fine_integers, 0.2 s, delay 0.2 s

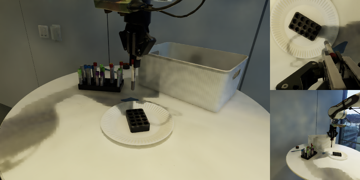R 440 -150 178, -1 3 -100, 43 90 3, 15. Camera -57 -355 346, 83 34 -44, 39 -92 3
44045,-14974,17786,-6819,-30523,-478,1524

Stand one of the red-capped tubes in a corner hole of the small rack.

42298,-17860,15604,-6676,-30636,-43,10
